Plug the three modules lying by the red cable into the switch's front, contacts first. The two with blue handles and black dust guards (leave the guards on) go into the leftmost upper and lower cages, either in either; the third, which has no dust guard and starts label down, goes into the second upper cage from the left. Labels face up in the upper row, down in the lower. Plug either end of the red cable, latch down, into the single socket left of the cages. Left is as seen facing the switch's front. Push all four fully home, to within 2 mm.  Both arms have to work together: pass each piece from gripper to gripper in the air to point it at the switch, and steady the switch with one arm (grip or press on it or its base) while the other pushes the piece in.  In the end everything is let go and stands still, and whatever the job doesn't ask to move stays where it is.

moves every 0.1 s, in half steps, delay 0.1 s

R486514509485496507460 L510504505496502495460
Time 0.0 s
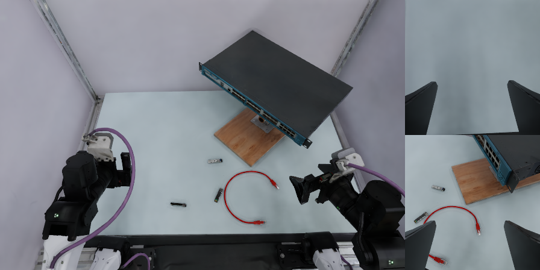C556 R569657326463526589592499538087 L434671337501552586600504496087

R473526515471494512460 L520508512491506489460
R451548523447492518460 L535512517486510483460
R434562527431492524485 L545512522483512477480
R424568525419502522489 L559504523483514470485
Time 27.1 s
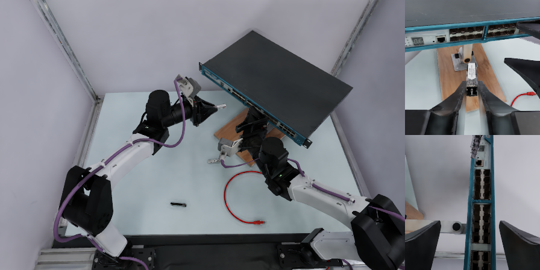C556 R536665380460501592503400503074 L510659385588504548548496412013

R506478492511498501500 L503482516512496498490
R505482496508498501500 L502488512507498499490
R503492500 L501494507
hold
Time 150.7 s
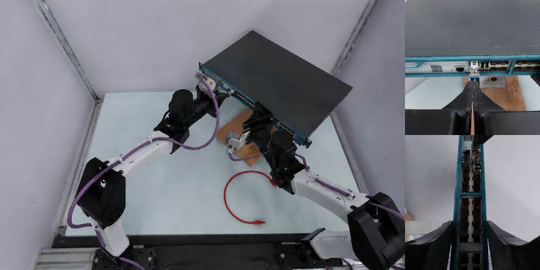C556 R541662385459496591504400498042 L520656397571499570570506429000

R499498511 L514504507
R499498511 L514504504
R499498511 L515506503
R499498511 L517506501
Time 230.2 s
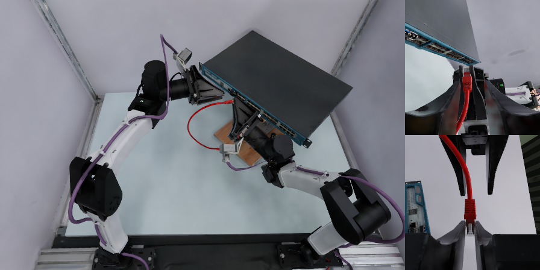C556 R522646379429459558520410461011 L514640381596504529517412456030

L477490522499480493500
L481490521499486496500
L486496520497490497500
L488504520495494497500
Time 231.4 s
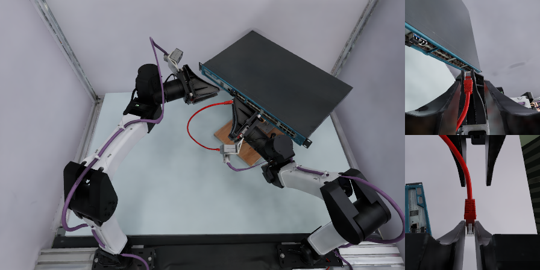C556 R522646379429459557520410461011 L510637383593501537518412457030

L504508505
L503508503
hold
L502496499
L500494497
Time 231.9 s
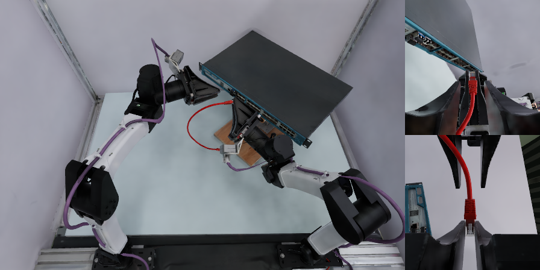C556 R522646379429459557520410461011 L511639384593502537519411458030

L500494497
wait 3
L516508491499498498500
L528516484
L527516485
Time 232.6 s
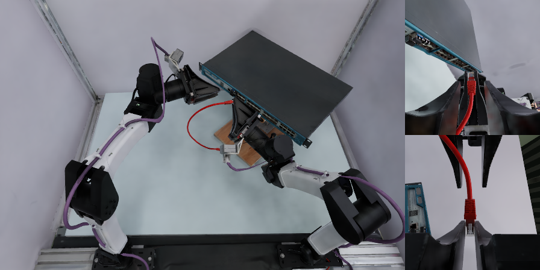C556 R522646379429459557520410461011 L511638384593502538519411458030

L532518478499496498500
L529510481503494497500
L524508482503494497500
L519498482505496496500
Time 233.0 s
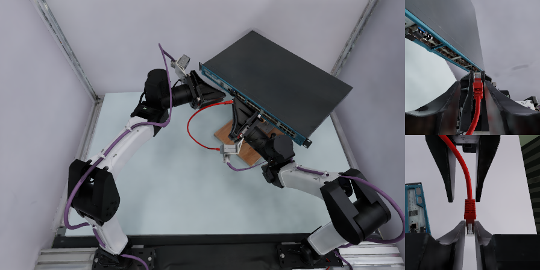C556 R522646379429459557520410461011 L516644382592505539521410462030

L513488481507496496500
L512488480509498495500
L514488473509500495500
L515488469509500495500
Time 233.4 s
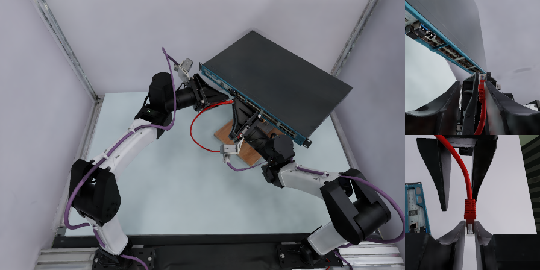C556 R522646379429459557520410461011 L518645383591505541522410463030

L517486467509502495500
L516486466506504495500
L516486466506506495500
L516486466505506496500
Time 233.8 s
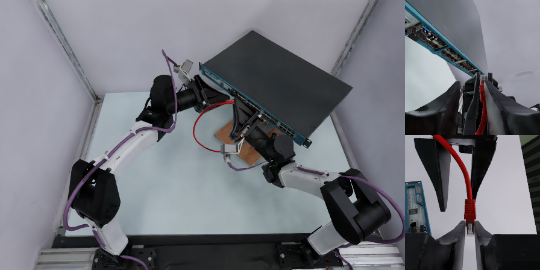C556 R523646379429459557520410461011 L518646383590504544522410462030

L514486464505508496500
L514486464505508496500
L514488464503508497500
L514488464504510499500
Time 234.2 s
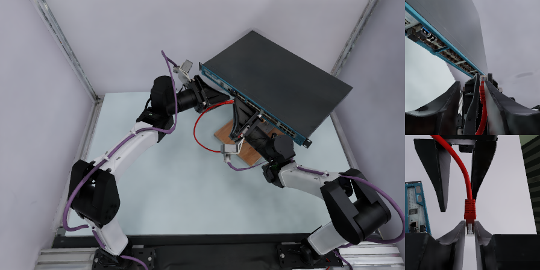C556 R523646379429459557520410460011 L518645383589503545522410462030

L514490467503510500500
R498504504 L514494473502512499500
R498510507 L513500476500510500500
R496514508495504497490 L510504481500510500500
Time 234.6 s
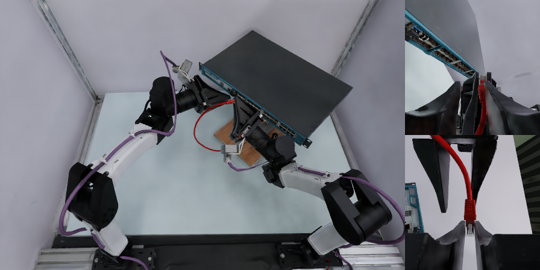C556 R523644378429457556521412458011 L519643381589501545522411460030

R496514508493502498490 L510504484498510501500
R496514508493502498490 L508504485498508501500
R496512508496502498490 L507504486498508501500
R498508507 L505504490498506501500
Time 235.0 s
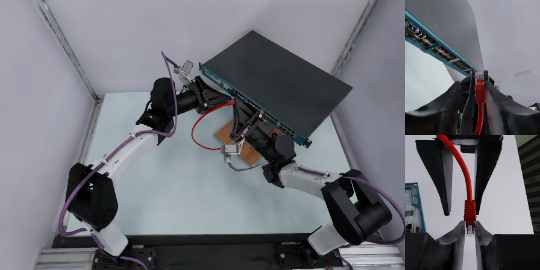C556 R522645378429458556521411459011 L519643380590501544521411460030

R500506506 L504504492498506501500
R500506506 L504504492498506501500
R500506506 L504504492498506501500
R500506506 L504504492498506501500
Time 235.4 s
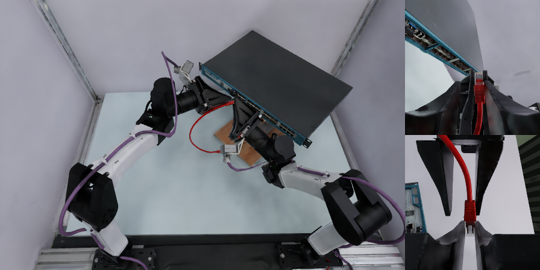C556 R522645378429458557521411460011 L519643380590501544521411460030

R500506506 L504504492498506501500
R500506506 L504504492498506501500
R500506506 L504504492498506501500
R500506506 L504504492498506501500
R500506506 L504504492498506501500
R500506506 L504504492498506501500
R500506506 L504502486498506501500
R500506506 L504498481498506501500
R500506506 L504500481498506501500
R500506506 L505498475
R500506506 L507496471498506501500
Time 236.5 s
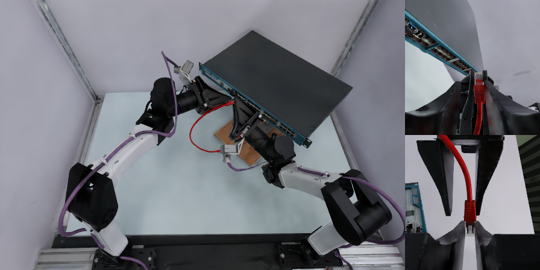C556 R522645378429458556521411459011 L519643380590501544521411460029

R501508507 L505496472498506501500
R502510509 L508500475498506501500
R503512510495504497490 L509502477498506501500
R502504506 L491500511498492501500
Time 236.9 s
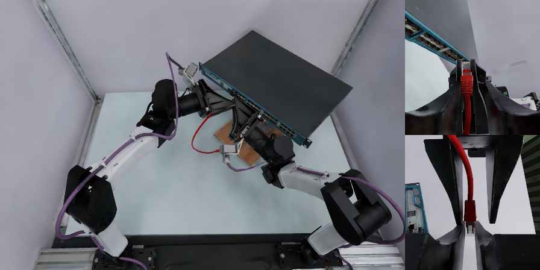C556 R522645379430458557521411460011 L522643373593502536518411458030

R498504501 L479496531500482500500
L479492534502482499500
L479490537502480499500
L480490535503482497500
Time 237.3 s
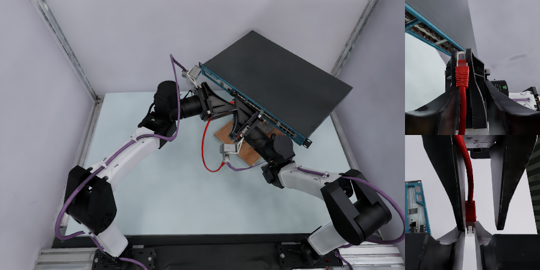C556 R523646379430459558520410461011 L523644371594503533517410459030

L479490534503482497500
L480490532503482497500
R499496498 L485490529503484497500
R500494497 L490490522503488497500
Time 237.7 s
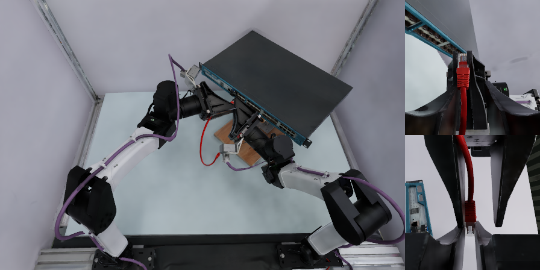C556 R522646379430460559520410462011 L522644373593503537519411460030

R500494497 L496494514502492499500
R499494496 L499494508
R499492496 L500494503
R499494496 L501496502
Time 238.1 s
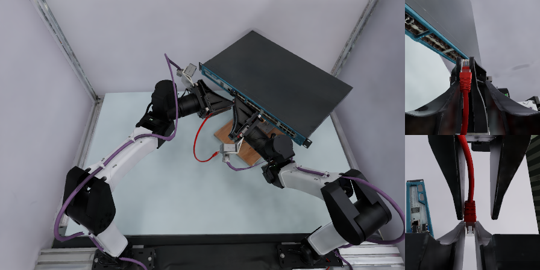C556 R523646380430460559519410462011 L521643375591503541521411460030

R499494496 L502496499
R499494496 L502496499
R499494496 L502496499
R499494496
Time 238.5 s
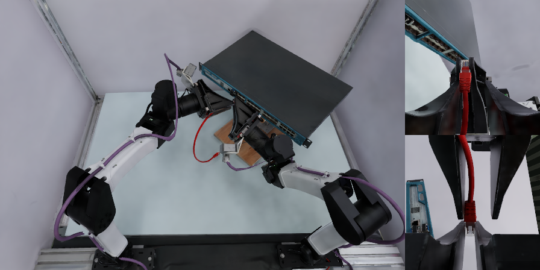C556 R523646380430460559519410462011 L521643375591503541520411460030

R499494496
R499494496
R500494497
R499496498
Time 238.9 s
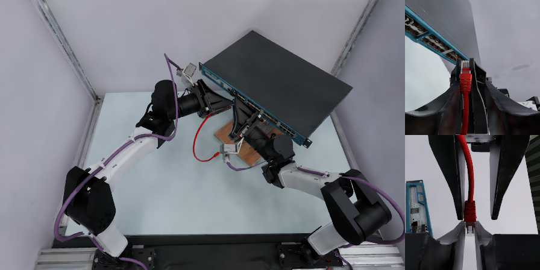C556 R522646379430460558519410461011 L521643375591502541520411460030

R500496500
R502496499 L500498500500502500470
L500498500500502500470
L502498499502502499480
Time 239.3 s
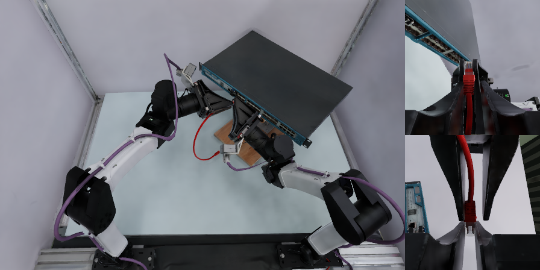C556 R522644379429458557520411459011 L521643375591502541520411460012

R501510504 L503498497502502499489
R501510504 L502500499500502500489
R501510504 L502498499502502499489
R501508504
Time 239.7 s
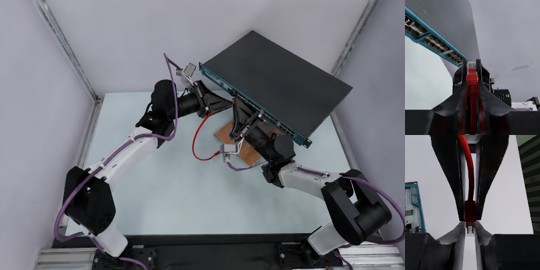C556 R522644379429458557520411459011 L521643375591502541520411460012

R501508504
R501508504
R501510504
R500508503
R501508504
R501508504
R501510504
R501510504
R500510503
R500510503
R500508503
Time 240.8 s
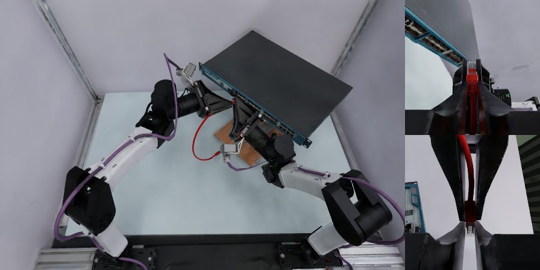C556 R522644379429458557520411459011 L521643375591502541520411460012

R500508503
R500508503
R500508503497500500520
R500508503497500500519
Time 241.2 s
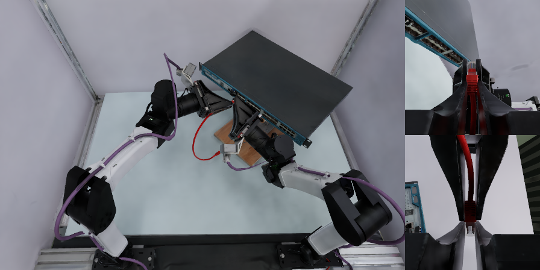C556 R522644379429458557520411459011 L521643375591502541520411460012

R500508503497500500518
L498506501
L498506504
L497506503
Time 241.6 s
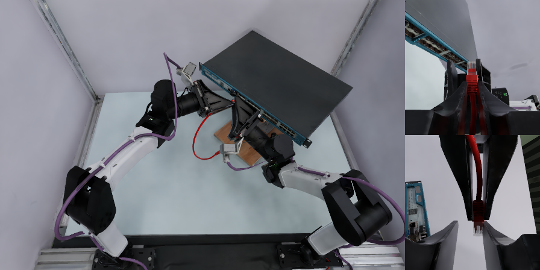C556 R522645379429460558519410461030 L521642375592500540518411458012

L500506503
R517508486 L500506503
R532518473 L500506503
R541526468498500501510 L491512511511496509490
R542524467496502501509 L483516520524492513490
R524520488487508503540 L473524530545492522490
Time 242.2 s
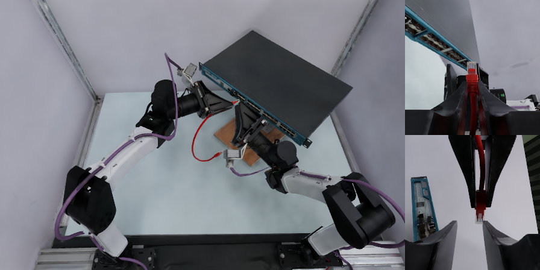C556 R526652376430462560518409464036 L521643375592502539519411458012

R507492496485514507536 L464538538558490532490
R498472510482526510527 L456552547572490541490
R493474516477532507500 L457564552580492548490
R495472522477538504500 L456572550582494554490
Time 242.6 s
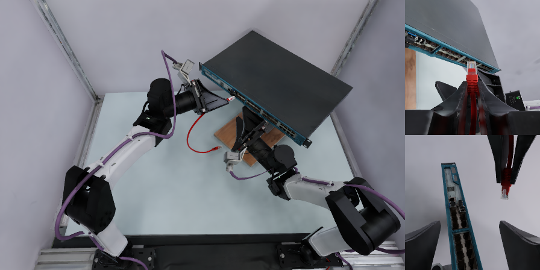C556 R527662378436477574513403481075 L516644380590500543532433433012

R501470523477542501500 L456580550582496556490
R502474514480538498500 L452588549573494556490
R499476508482534497500 L449594548565494555490
R513468515490526498500 L457594552553492550490
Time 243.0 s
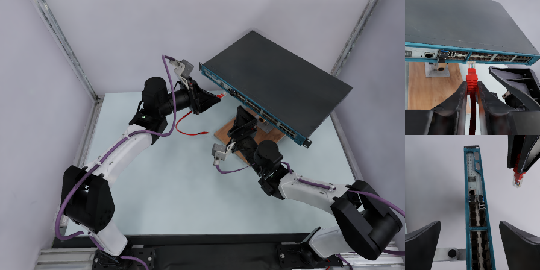C556 R526667381452495587504400496075 L510649386589501545544473414012

R528458526496520501500 L466586555546492545490
R531446531504510505500 L490580556531494537490
R530440532509504508500 L505574556516494528490
R517432523515498511500 L506560545507494520490
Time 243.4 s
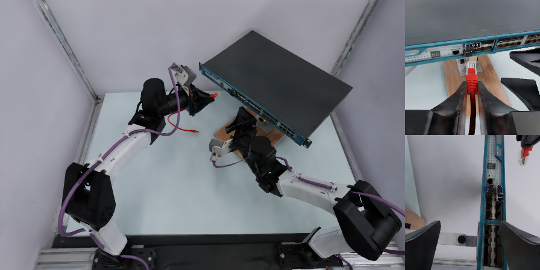C556 R530670384461505592498400505075 L508654391588504547547497412012

R498428510518494511500 L502540530502494514490
R483424501519490513500 L496532517498494510490
R479422500520488514500 L495532512495494510490
R479422500520488514500 L495534512492494509490
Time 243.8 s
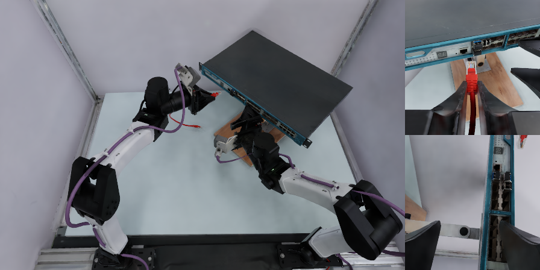C556 R534671386465507593497400506075 L508656395588505547547503412012

R476422499520488514500 L495534512492494509490
R480426498519490513500 L496534511491494508490
R486440496516492510500 L498532507492496506490
R493462495511494507500 L498526504493498504490
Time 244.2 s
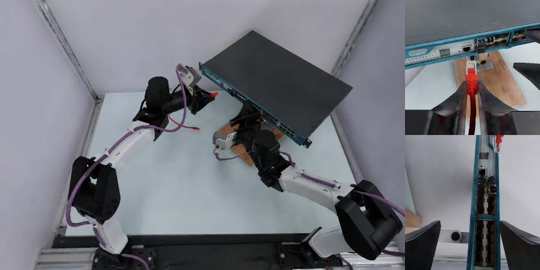C556 R532665387461500592502400501075 L508659396587508549549503413012

R496478495507496505500 L500514500
R499492498 L500506497
hold
R503504500
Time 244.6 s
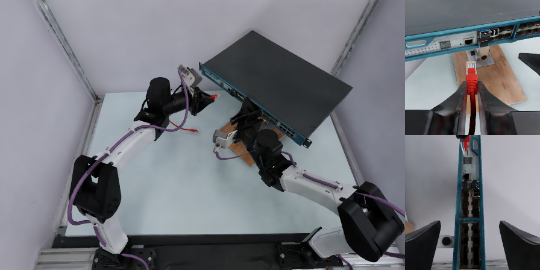C556 R531661386459496591504400497075 L508661396586510549549502413012

R503506500
R503506500
R503506500
R503506500
R503506500
R503506500
R503506500
R503506500
R500506500
R500506500 L500496500
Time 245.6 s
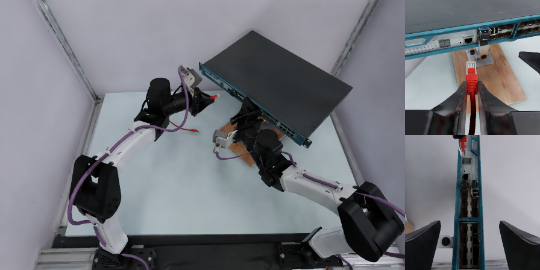C556 R531661386459495591504400497075 L508661396586510549549502413012

R500506500 L500494500
R500506500 L500494500
R500506500 L500494500
R500506500
R500504500
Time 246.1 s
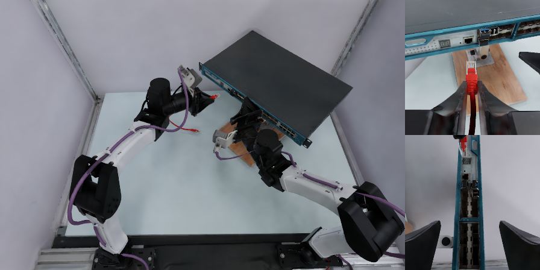C556 R531661386459496591504400497075 L508661396586510549549502413012

R500504500
R512504511499500498495 L508496504498500501490
R521502519500500497495 L514496507498500504490
R521502519 L514496507
R522500520 L518496509497502505490
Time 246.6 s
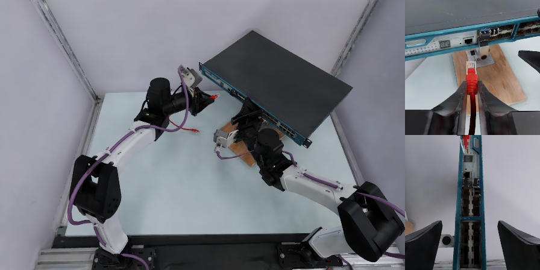C556 R534662388461496592504400498070 L508660396587510549549502413012

R513500518 L518504509495502507490
R509500516 L519510510494502508490
R509500516 L518512509494502508490
R504500515 L515512506495502507490
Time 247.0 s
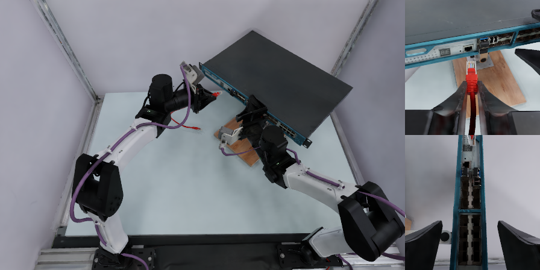C556 R537662390461496592504400498070 L510659397587511548548502413012

R499500511502496499464 L516510507495502507490
R494500508502496499464 L519508510495502510490
R494500508502498499474 L520506512495504510490
R494498508502498499493 L518508509496502508490
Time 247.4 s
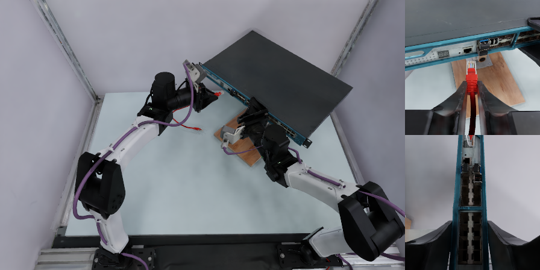C556 R538662390460497592504400498042 L511659398587513548548501412012

R495498507502498499493 L511512504496502508490
R495498507502498499493 L508514501498502507490
R495498507 L507512502498502507490
R495498507 L507510502
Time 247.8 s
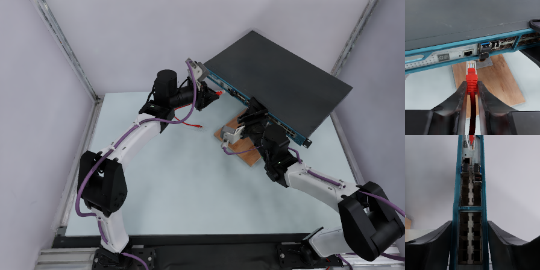C556 R538662390460497592504400498042 L512659399587514548548501412012

R495498507 L507508502
R495498507 L507508502
R495498507 L503506500
R495498507
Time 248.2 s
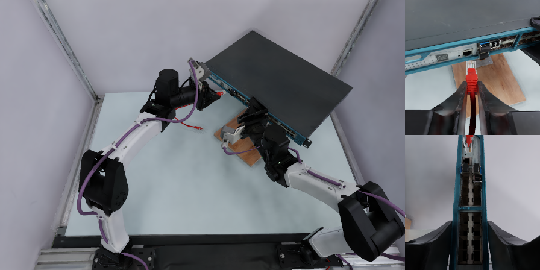C556 R538662390460497592504400498042 L513660399587517547547501412012

R495498507
R495498507
R494498505 L500496500
R495498507 L500494500
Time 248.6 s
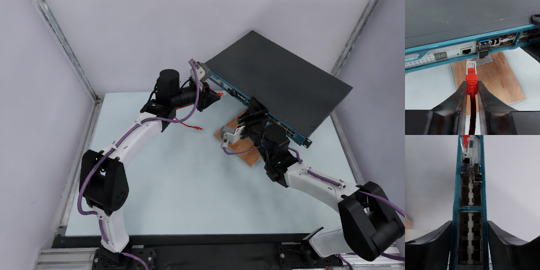C556 R538662390460497592504400498042 L513661399587517547547501412012

R495498507 L500496500
R495498507 L500496500
R495498507
R495498507
R494498505
R495498507 L501496502497500505490
R495498507 L503496503493500511490
R495498507 L505498503490500516490
R495498507 L507510502486502520490
R494498505 L506528498481502524490
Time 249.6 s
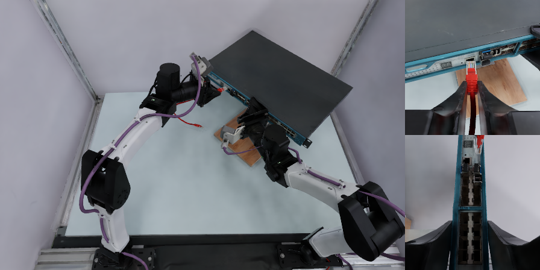C556 R538662390460497592504400498042 L514655401586520547547503412012

R495498507 L503536497478502527490
R495498507 L498540494481500521490
R495498507 L496538493485500516490
R494498505 L494538490488500510490
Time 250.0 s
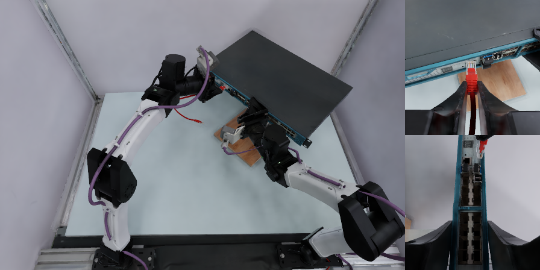C556 R538662390460497592504400498042 L515656401584530545547502412012

R495498507 L496528493492502506490
R495498507 L499520496495502504490
R495498507 L500516497
R495498507 L500516497
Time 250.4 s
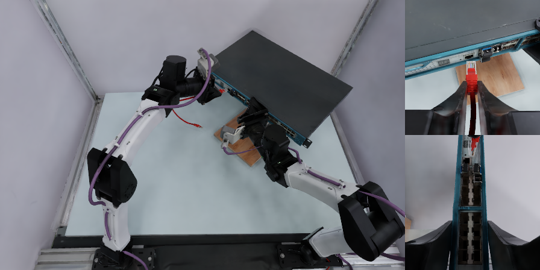C556 R538662390460497592504400498042 L514658400584532545547501412012

R495498507 L500514497
R495498507 L502510499
R494498505 L502508499
R495498507 L502508499
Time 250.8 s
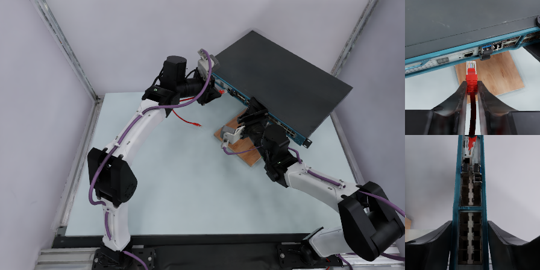C556 R538662390460497592504400498042 L514659400583533544547501411012

R495498507 L502506499
R495498507 L500504497
R495498507 L500504497
R495498507 L500502497
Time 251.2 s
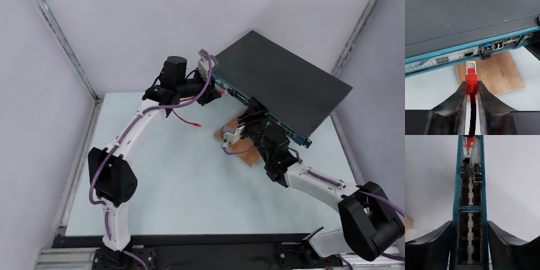C556 R538662390460497592504400498042 L514660400583534544547501411012

R494498505
R494498505 L502496499
R495498507 L502496499
R495498507 L502496499
R495498507 L502496499
R495498507
R494498505
R495498507
R495498507 L504496502498500501490
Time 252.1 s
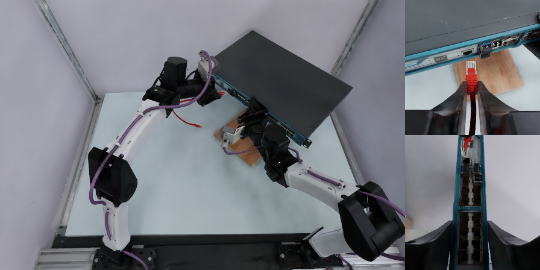C556 R538662390460497592504400498042 L514660400584534543546500411012

R495498507 L507496502
R495498507 L510494505
R495498507 L511492507498500501490
R495498507 L508490506
R495498507 L504488505
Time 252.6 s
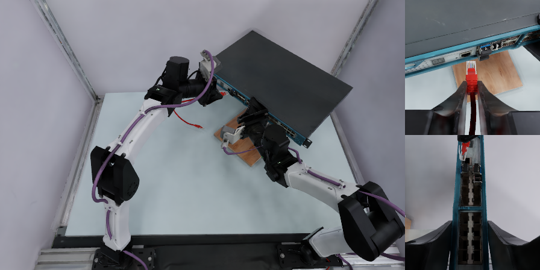C556 R538662390460497592504400498042 L515661401584535542545499411012

R495498507 L500490503
R495498507 L500490503
R495498507 L500488503
R495498507 L501488504
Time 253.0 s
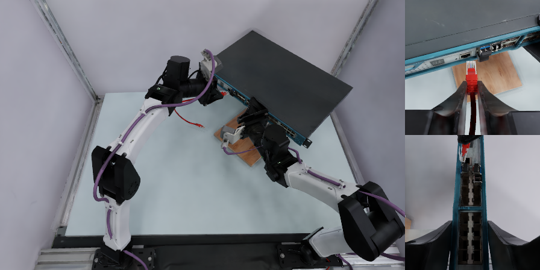C556 R538662390460497592504400498042 L516661401584535542545499411012

R495498507 L500490503
R495498507 L500494503
R494498505
R494498505
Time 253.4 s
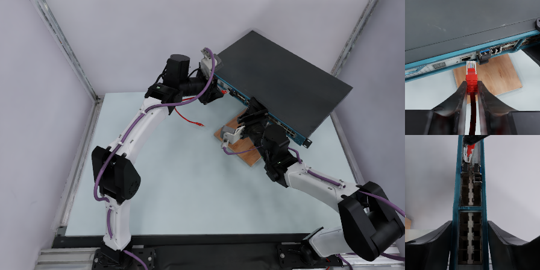C556 R538662390460497592504400498042 L516659401584535542545499411012

R495498507
R495498507
R495498507
R495498507
R495498507
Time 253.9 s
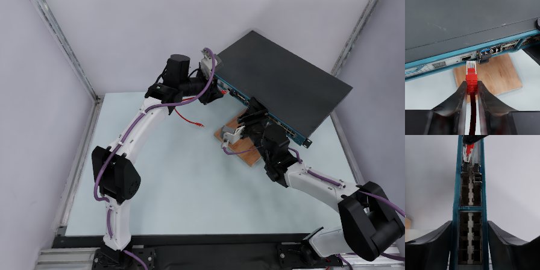C556 R538662390460497592504400498042 L516660401583535543546499411012

R495498507
R495498507
R495498507 L501500502
R495498507 L504500505
R495498507 L505502506
R495498507 L505504506
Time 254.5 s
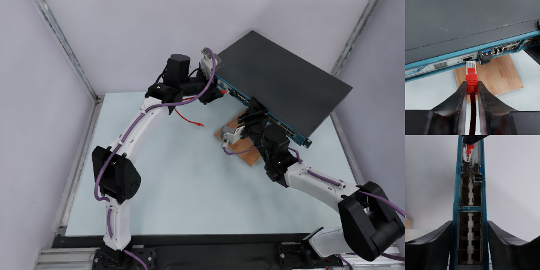C556 R538662390460497592504400498042 L516659401583535543546500411012

R494498505 L504506505
R495498507 L504504505
R495498507
R495498507
